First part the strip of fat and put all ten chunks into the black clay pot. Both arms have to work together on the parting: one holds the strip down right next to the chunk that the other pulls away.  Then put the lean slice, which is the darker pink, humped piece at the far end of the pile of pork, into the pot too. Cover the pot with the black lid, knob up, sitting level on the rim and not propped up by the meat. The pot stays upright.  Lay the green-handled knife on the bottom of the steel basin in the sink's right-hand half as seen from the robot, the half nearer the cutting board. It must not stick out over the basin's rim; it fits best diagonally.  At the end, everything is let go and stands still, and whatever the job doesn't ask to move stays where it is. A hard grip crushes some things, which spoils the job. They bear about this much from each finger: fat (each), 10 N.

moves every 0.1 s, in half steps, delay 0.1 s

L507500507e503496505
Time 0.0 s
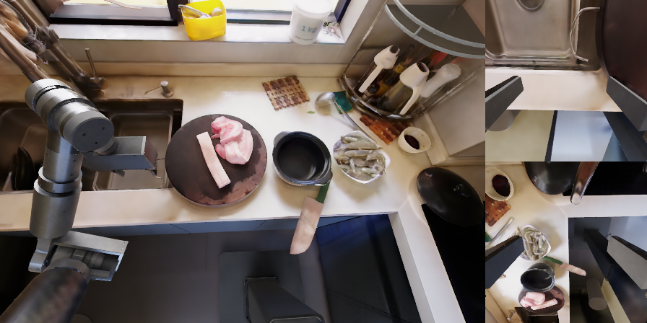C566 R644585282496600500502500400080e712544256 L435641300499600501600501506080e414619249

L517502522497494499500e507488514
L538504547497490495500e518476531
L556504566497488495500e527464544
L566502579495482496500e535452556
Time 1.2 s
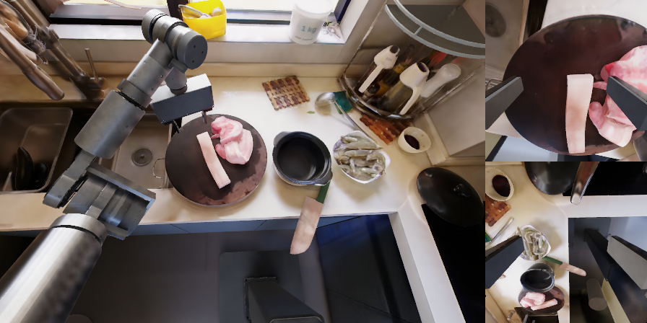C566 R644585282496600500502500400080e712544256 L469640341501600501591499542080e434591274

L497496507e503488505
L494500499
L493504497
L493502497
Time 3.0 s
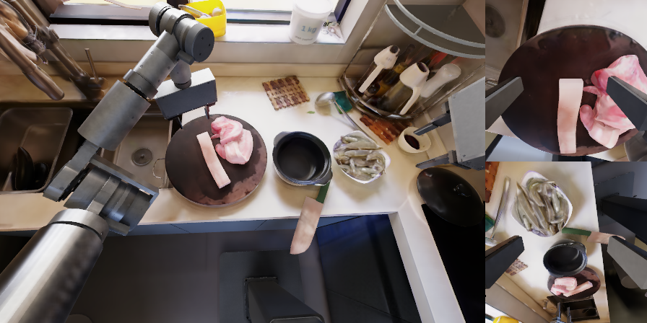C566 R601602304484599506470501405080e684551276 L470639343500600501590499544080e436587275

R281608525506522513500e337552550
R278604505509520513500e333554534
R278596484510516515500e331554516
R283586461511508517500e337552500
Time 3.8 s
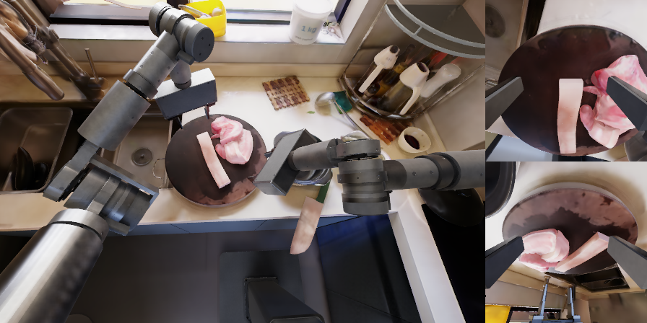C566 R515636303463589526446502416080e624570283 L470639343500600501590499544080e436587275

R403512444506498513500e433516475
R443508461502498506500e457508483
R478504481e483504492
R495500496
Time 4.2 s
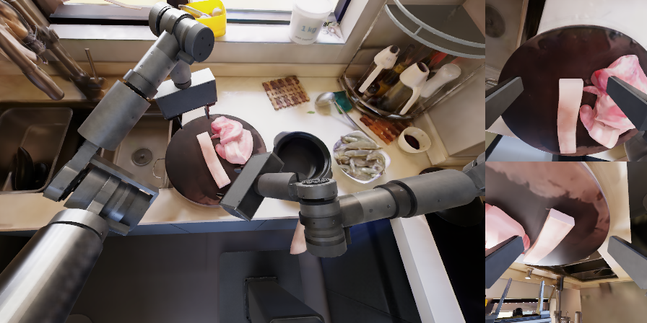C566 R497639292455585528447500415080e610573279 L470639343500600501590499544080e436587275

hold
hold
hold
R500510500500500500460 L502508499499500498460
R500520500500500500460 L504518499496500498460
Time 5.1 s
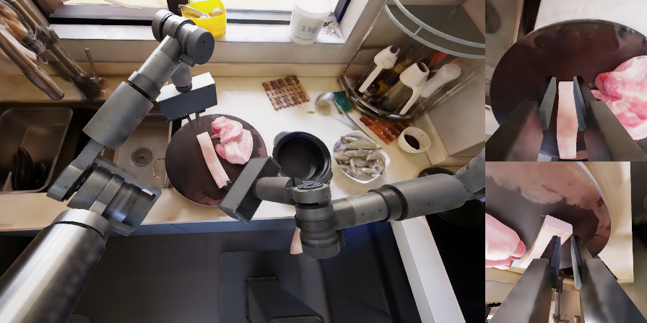C566 R497644293455585529447501415000e610577278 L470644343502600497590500545013e437588275

R502524499e500532493 L505526497
R500524500e502534492 L506524498496500498500
R499526496 L506526498
R501526497 L503524498496500498500
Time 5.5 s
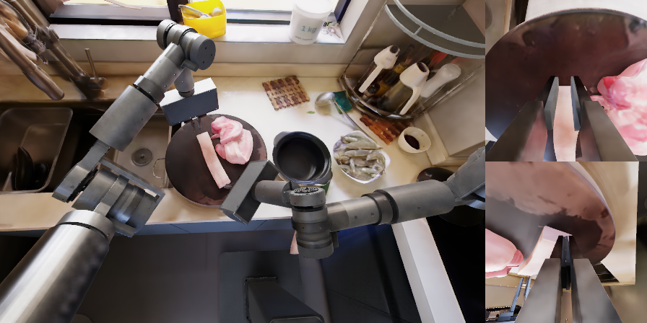C566 R497649293455585529447500415000e610582277 L471649343503600495589500545011e439589275

R502522499 L503520498
R500518500 L502518499e515512497
R496510505 L504510492e510518493
R493502512 L511504483
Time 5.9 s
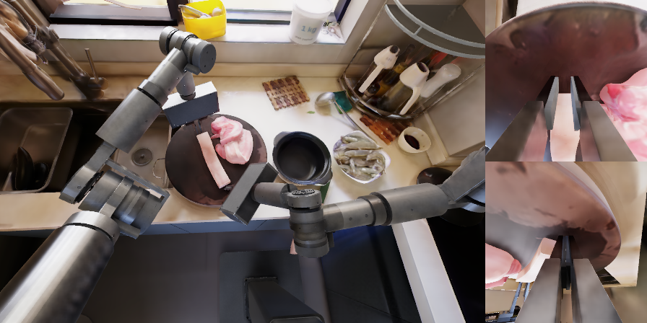C566 R497652293455585529446500416000e610584276 L472653343504600494590499545011e440590275

R491500515e492514491 L509502485
R490500514e492516491 L507502486
R499502503497498499500 L500502486500494500500
R509500496498494497500 L493502486500486500500
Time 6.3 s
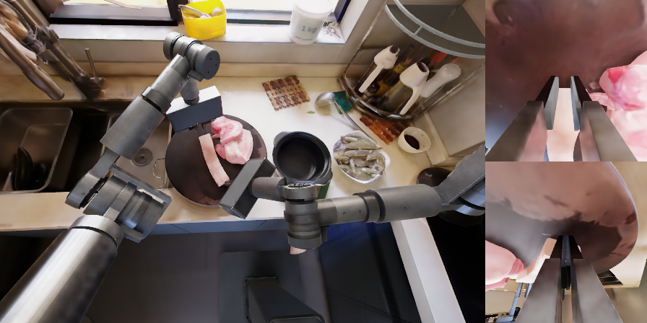C566 R496653296455585528447500415000e610586275 L474653339504600494589499546011e440595273

R516498499498492497500 L490502481500482500500
R517498501498490497500 L489502476500480500500
R517500501498490494500 L489502476500480500500
R519500500498492494500 L489504476500482500500
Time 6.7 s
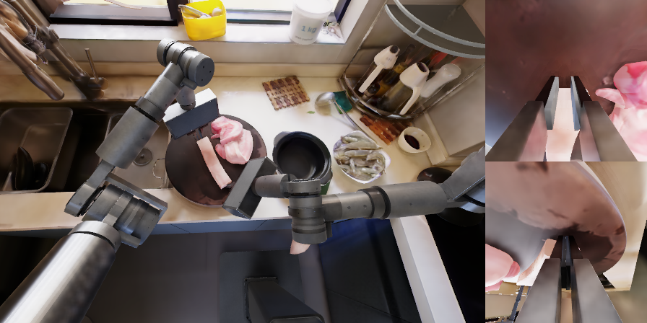C566 R499653294456587523454500411000e612585276 L472653334505600494581499559011e437600270

R517498501498492497500e512504504 L492504477499482498500
R518498502498490497500e514504503 L491502475499480498500
R518500502497490495500 L492502474500480500500
R519498504498490494500 L493504476500480500500
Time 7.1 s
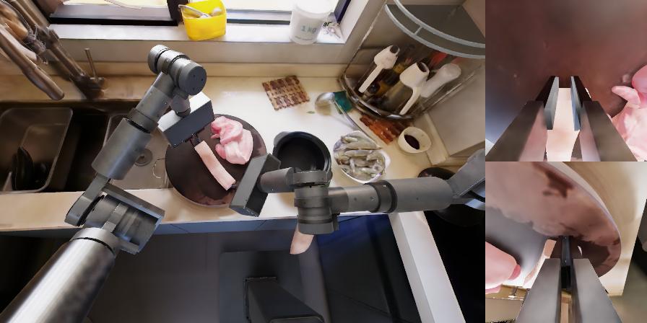C566 R502653294458589519460500408000e614584277 L471653330507600495572499569011e435605267

R518498505499492496500 L495502474500480500500
R518498505499492496500 L497502473500480500500
R518500505498490494500 L498504475500480500500
R517498508497490495500 L498502475500480500500
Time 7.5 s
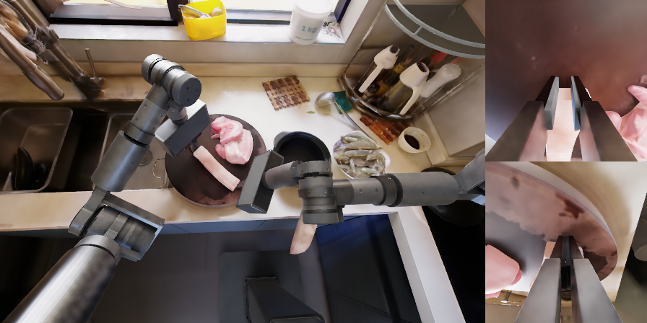C566 R506653294460591514467501406000e616582279 L470653325507600496560499580011e433611263

R518498510498490497500 L500502474500480500500
R518498510499492496500 L501502473499480498500
R518500510498492494500 L504502473499480498500
R517498511498490494500 L505502475500480500500
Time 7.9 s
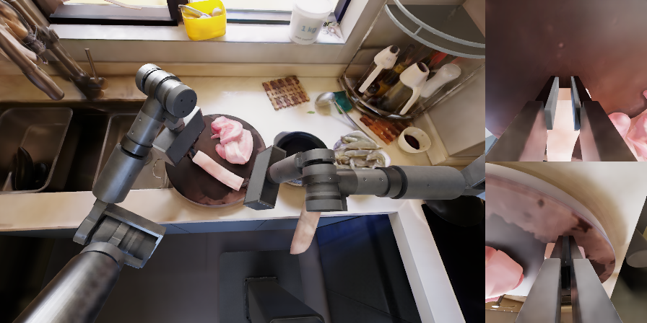C566 R510653296463592510474500403000e617581279 L468653319508600497546499589011e434616260

R515498512499490496500e502502499 L505502475500482500500
R515498512499490496500e502504499 L507502474500482500500
R515500509498492494500 L507502474500480500500
R514500510499492496500 L510502475501480497500
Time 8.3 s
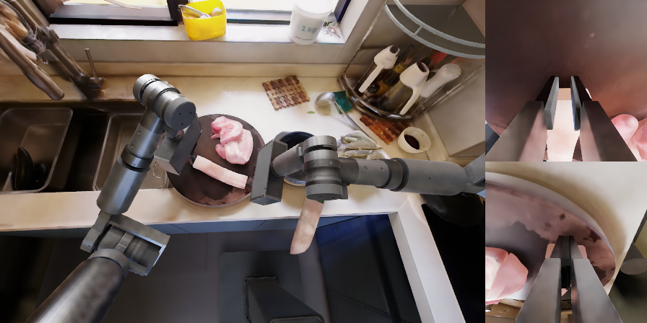C566 R514653298467594506483500402000e617580280 L469653313508600498529499596011e436621256

R511498509499492496500 L509502477501484497500
R511498509499494496500 L508502480500486500500
R513498506 L496502491500492500500e483500497
R520500501 L484502501e468492502
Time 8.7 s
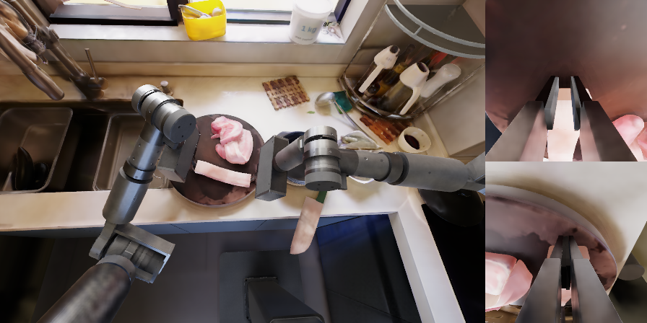C566 R517653300470595504487500401000e618579280 L471653309510600499520499598011e437624253

R516484499501500502514 L479484504
R509468499501502502509 L489468502
R501462502501504504517 L501458502500500500518
R494460502502506506516 L506454501500500500518
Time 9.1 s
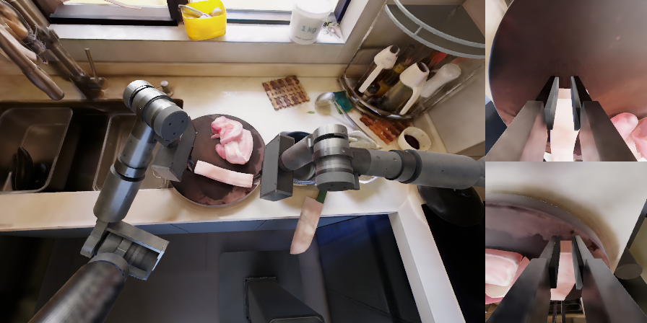C566 R519648299468595505486500401021e621577282 L467649309508600498519500598024e434621255

R493466500502506506523 L508458502502500499519e488472522
R490468499502506506518 L511464502502500499515e483472521
R493476500501504504514 L503474501501502502510
R496482501501502504509 L504482499501500502507
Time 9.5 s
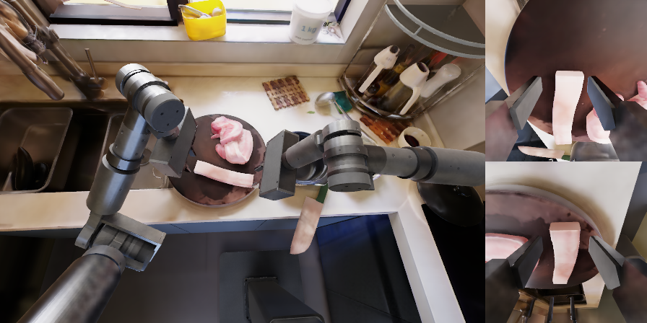C566 R518642299465593507482500402047e623575282 L470642309510600499519499598045e433617258

R498492501 L503492501
Le488492503
Le487494502
hold
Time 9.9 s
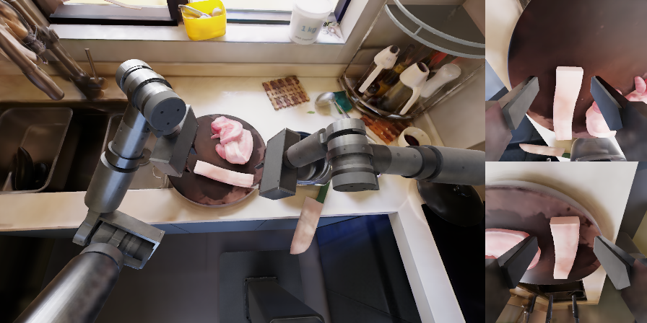C566 R517641299463593507481500402053e623575283 L471640309509600499520499598050e433616260

hold
hold
L519500500e503494505
L564500499501502502500e518484517
L611502494502502506500e534470530
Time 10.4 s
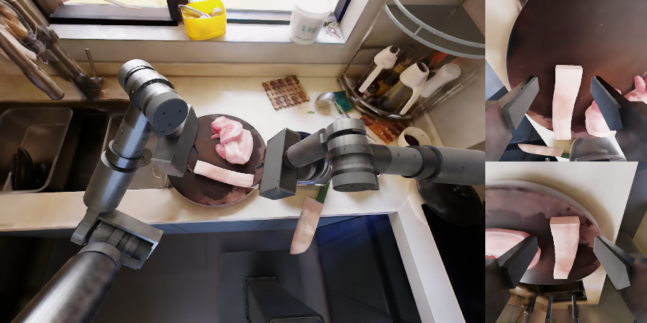C566 R517641299463593507481500402053e623575283 L474640309508600499519499598050e433614261

L635508483501500509500e547460538
L632512471502500511500e550458536
L605514467502502511500e543462529
L563510475503502508500e529474519
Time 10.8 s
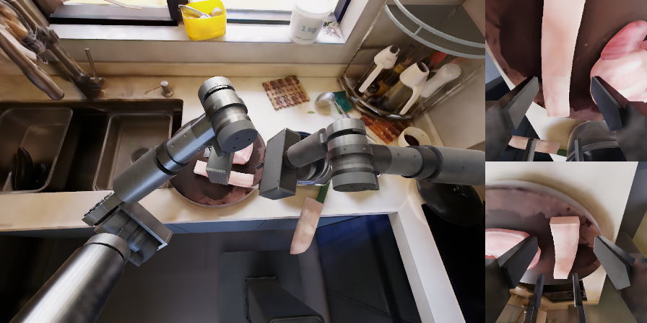C566 R517641299463593507481500402053e623575283 L500642305502600500517499598050e441607267

L522504490e512490507
L503502498
hold
hold
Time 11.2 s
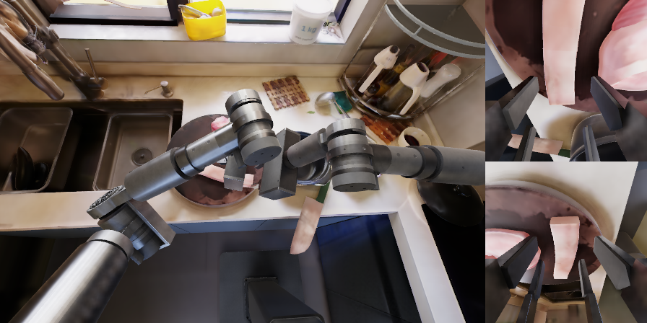C566 R517641299463593507481500402053e623575283 L505643302500600501518499598050e444605269

hold
R497510502 L503506498500500500466
R492520503500498500500 L507512493500500500466
R493524500 L507516493498500501485e527536480
R493526500500496500500 L506518494e534542475
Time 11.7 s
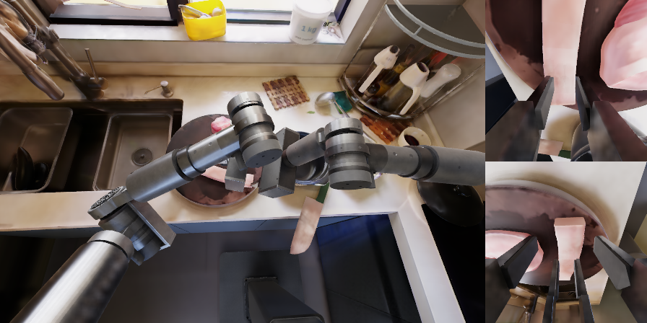C566 R517644300463593507481500402053e623576282 L505645302499600502518498598018e446607268

R493526500 L514520488
R494526499 L508520490
R494528499499498498500 L502520496
R497528499 L501520497e514526481
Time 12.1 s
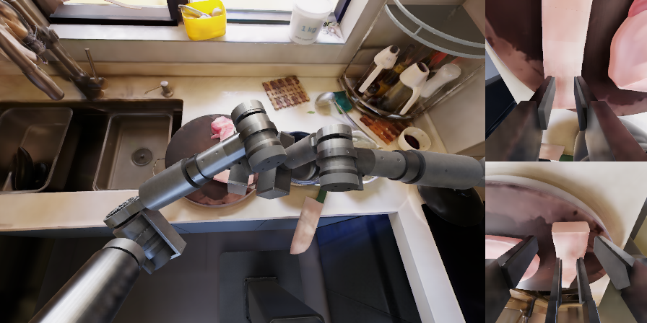C566 R515649301463593507483500401053e622579281 L508648301500600501518499598017e450612265

R497522499500498500491 L501516497e516528480
R499518498500498500491 L507514496
R501512497500500500482 L501508497
R499504498500500500484
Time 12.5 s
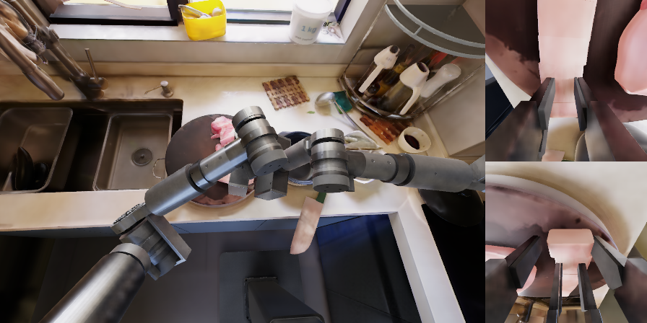C566 R515653301463593506484500401036e621581281 L507651301500600501518499598017e451615263

R500502500500500500495
hold
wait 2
R506500498
R511500498
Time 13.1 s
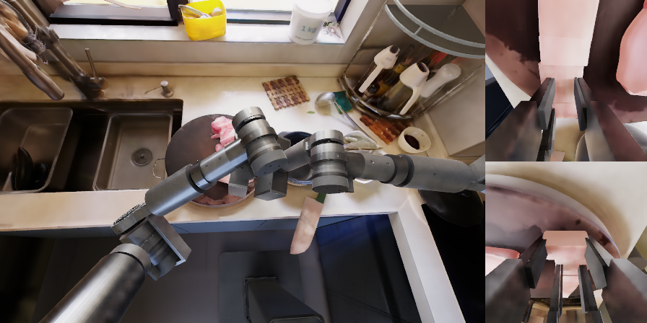C566 R515653300463593506484500401032e621581281 L507651300500600501518499598017e451615262

R519498497
R525496498 Le507508493
R521490498 Le509508492
R514484500 L503500498
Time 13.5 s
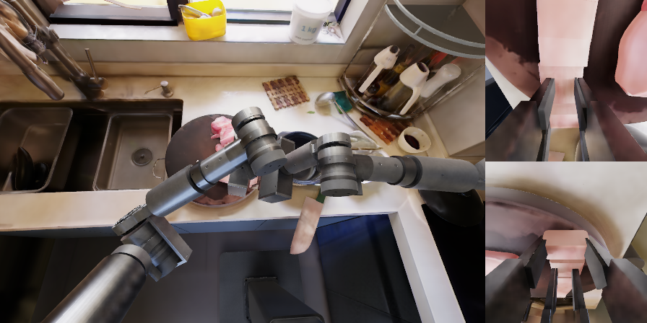C566 R518652299463593506485500401032e624581281 L507651301500600501518499598017e452616262

R510478501
R510478501
R508478504 L502492503
R507476507 L504482507
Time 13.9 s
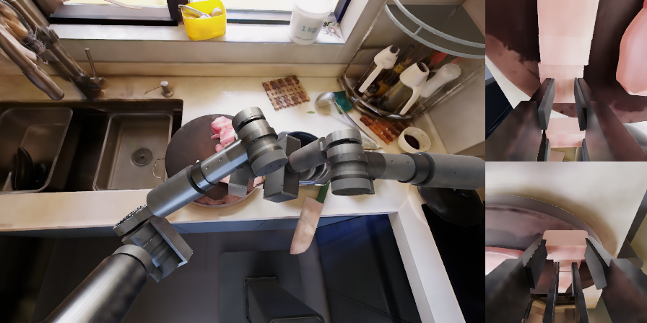C566 R520648299463593506485500401032e627579283 L507651300500600501518499598017e452616262

R509472511500504500500 L504476502
R510468512 L501472502
R510468512500504500500 L487472502
R509468511500506500500 L474472500502502499500
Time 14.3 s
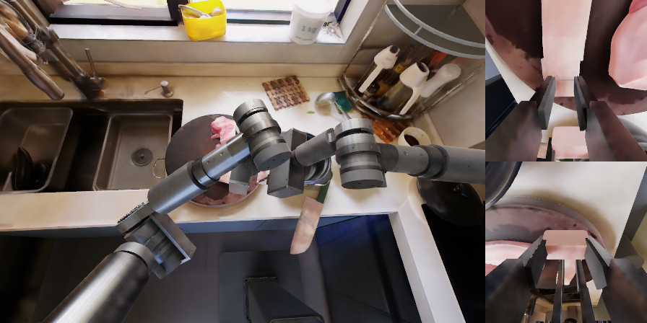C566 R522643300463593507483500402032e629575284 L507647301500600500518500598017e453614263

R508472509501506502500 L475476502
R508476509503506501500 L479480504e474482512
R504488507 L489490505e481486510
R499494503 L492496506
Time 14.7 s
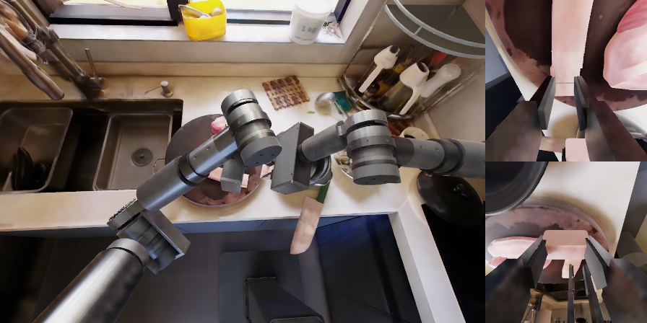C566 R524637302464593509478501402032e631573284 L503642301500600501519499598017e450612265

hold
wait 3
R538500540498502501500e531510503
R617504608498506501500e589526504
R640506621500512500500e601526500
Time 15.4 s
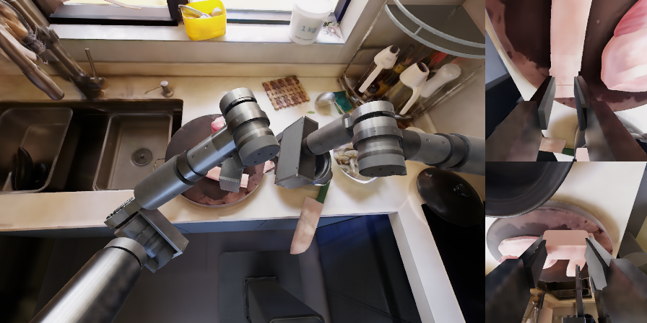C566 R530636308463593509478501402032e634573285 L503642301500600501519499598017e449611265

R580506562499510498500e554514498
R520502516
hold
hold
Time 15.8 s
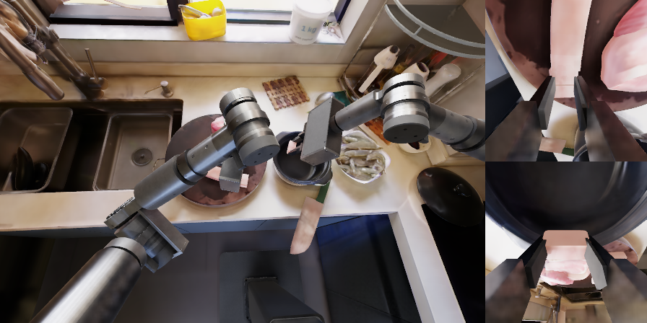C566 R545637321465593511473501404032e646576285 L503642301500600501519499598017e449611265

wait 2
R499512498
R499522498
R498528497
R497528499
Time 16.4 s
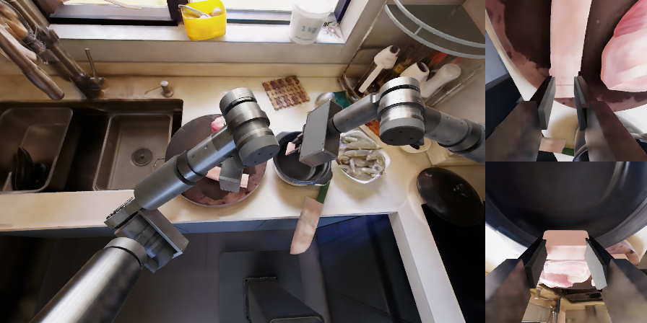C566 R545640321464593510473500404032e645578284 L503642301500600501519499598017e449611265

R499528498
R499528498
R499528498
R498528497
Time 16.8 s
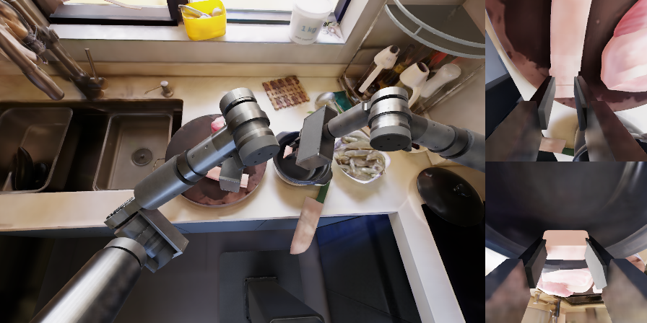C566 R544646321464593510473500404032e645581284 L503642301500600501519499598017e449611265

R498528497
R501526497
R502526499
R502528499
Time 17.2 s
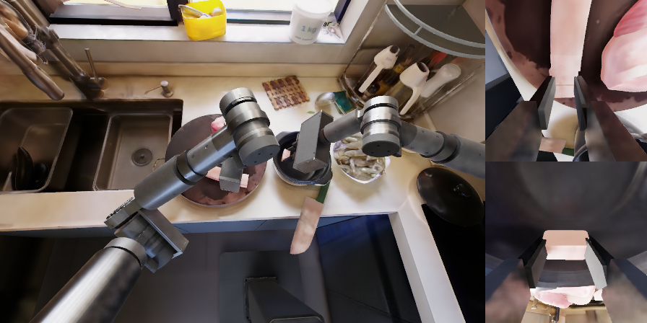C566 R544652321464593510473500404032e645584283 L503642301500600501519499598017e449611265

R499528498
R499528498
R501524497
R501520497
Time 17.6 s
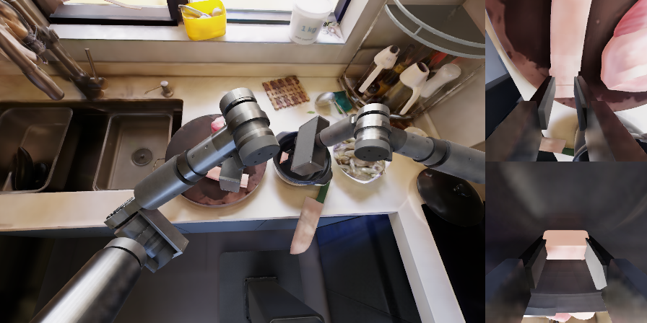C566 R544657321464593510473500404032e644586282 L503642301500600501519499598017e449611265

R500510500500500500512
R500504500500500500512
hold
hold
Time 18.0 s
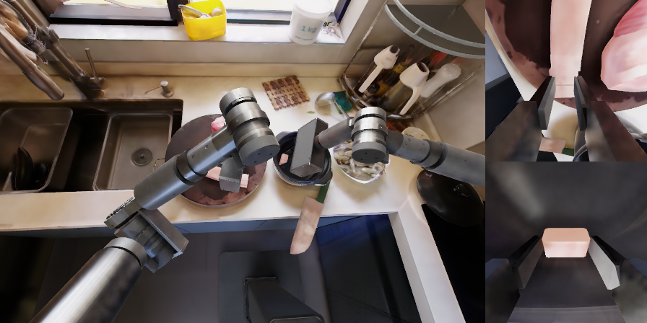C566 R544659321464593510473500404044e644587282 L503642301500600501519499598017e449611265

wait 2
R500484500
R500468500
R501438502
R498414501
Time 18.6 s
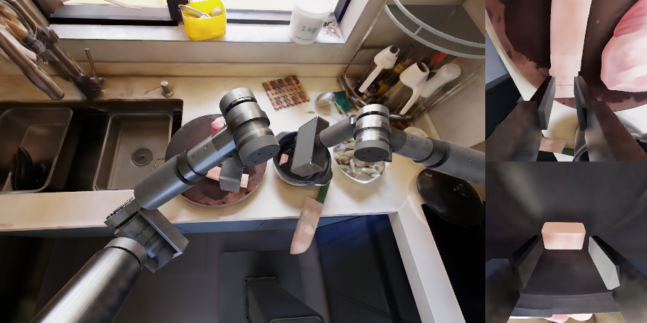C566 R544654320465593510474500403044e644585282 L503642301500600501519499598017e449611265

R483408497501498502506
R472414490501498502506
R470438487501500502505
R473460489
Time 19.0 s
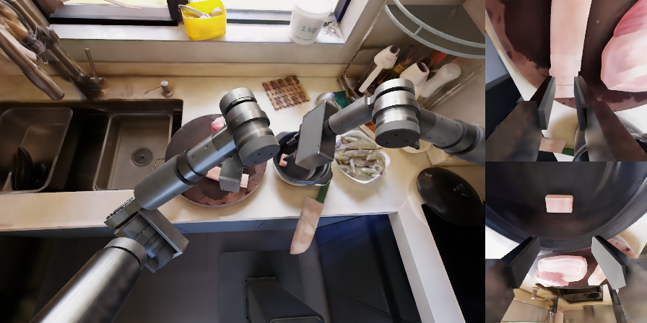C566 R541637318464593510474500403051e643577285 L503642301500600501519499598017e449611265

R487480494
R496494498
hold
hold
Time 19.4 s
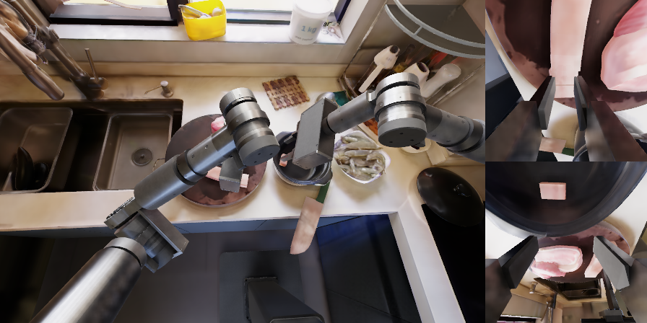C566 R538634317464593510474500403052e636575284 L503642301500600501519499598017e449611265

hold
R466516484500496500500e469506497
R392550442499490498500e407518487
R341568401500486500500e361526472
R366552406500486500500e386522470
R435522445500490500500e443510483
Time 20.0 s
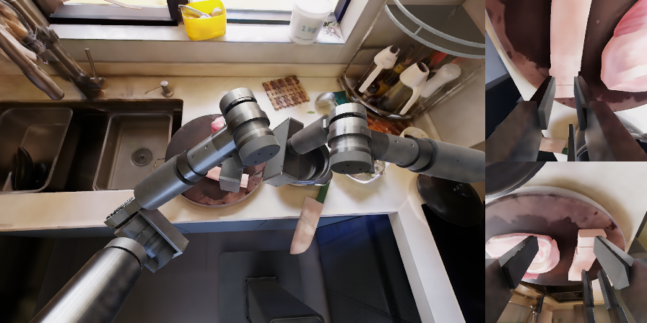C566 R517643305463593508481500402052e624578282 L503642301500600501519499598017e449611265

R485504484
hold
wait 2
R499510498 L502512499500502500500
R499518498 L502522499
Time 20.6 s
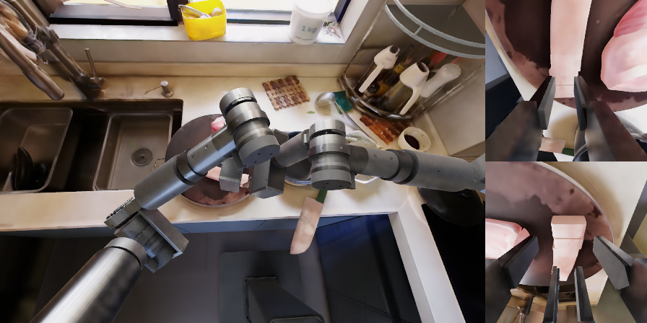C566 R511645300463593507483501401052e617579280 L503642301500600501519499598017e449611265

R498522497 L500526500
R498522497 L500528500
R501522497 L499528498
R501522497 L499526498498502501500
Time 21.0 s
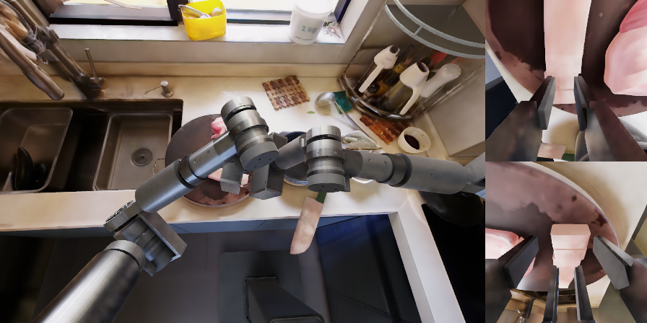C566 R512649300463593507483501402052e617581279 L504647301501600502520498598017e448613264

R499518498500500500492 L499522498
R499516498500500500492 L497518499
R499508498499500498482 L497510499
R502502499499500498484
